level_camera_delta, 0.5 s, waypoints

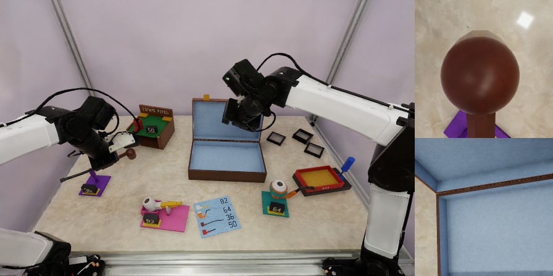R 87 385 530, -20 78 59, 95 30 -7, 47. L -297 475 447, -1 91 42, 49 37 -79, 7. Camera 638, 1 65 76, 100 -1 0

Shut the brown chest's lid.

R471505547539508485501 L429510482476481488493
